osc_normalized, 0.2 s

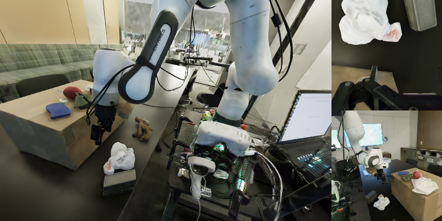R 497 276 232, 8 15 -99, -27 95 13, 87. Camera 195 564 627, 17 -84 -52, -95 -29 15

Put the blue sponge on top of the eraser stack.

[0.237, -0.016, 0.149, -0.027, 0.029, -0.129, -1.00]
